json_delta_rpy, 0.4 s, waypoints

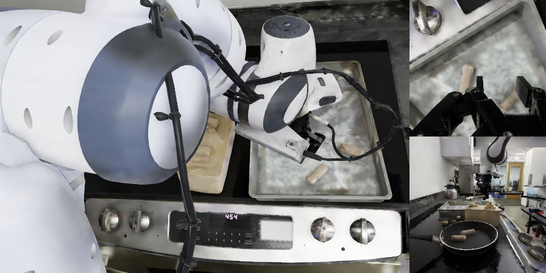R 498 -195 100, -2 -1 -100, 48 88 -2, 46. Camera -4 -208 872, 56 22 -80, 14 -98 -17

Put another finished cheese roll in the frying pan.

{"arm": {"position": {"x": 3.3, "y": -54.8, "z": -43.6}, "rotation": {"roll": 0.8, "pitch": -0.9, "yaw": -6.9}, "grip": 0.53}}
